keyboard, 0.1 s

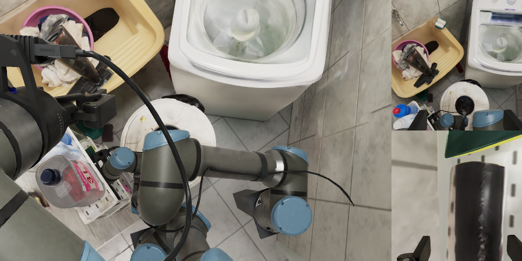R -406 1344 -9, -50 82 -29, 65 57 49, 88. L -178 440 125, 1 87 49, 100 0 -4, 87. Camera 1970, 0 99 16, 100 0 0

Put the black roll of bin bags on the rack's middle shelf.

R> d1 r3
